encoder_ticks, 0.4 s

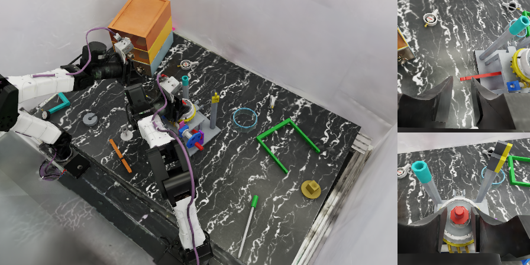R joints 62 113 83 -10 68 38, 358 30 178, 95 -20 -23, -21 -98 2, 40. L joints -2 69 38 6 20 -9, 358 228 174, 84 -38 -39, -29 -92 28, 30. Camera -167 -423 1105, 42 31 -85, 60 -80 1
2750,3329,2988,1931,2827,2475,40,2024,2828,2480,2117,2274,1948,30

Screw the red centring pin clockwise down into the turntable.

2749,3318,2991,1935,2827,2471,40,2024,2828,2480,2117,2274,1948,30
